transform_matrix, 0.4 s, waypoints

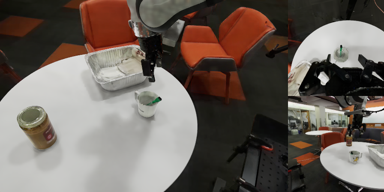R 618 -30 230, -25 -9 -96, -20 98 -4, 88. Camera 404 474 660, 32 -63 -71, -85 -52 7
matrix: -0.946 -0.199 -0.254 0.618 -0.181 0.979 -0.095 -0.030 0.267 -0.044 -0.963 0.230; gripper: 0.088

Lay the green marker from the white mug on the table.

matrix: -0.915 -0.213 -0.343 0.640 -0.201 0.977 -0.070 -0.038 0.350 0.005 -0.937 0.194
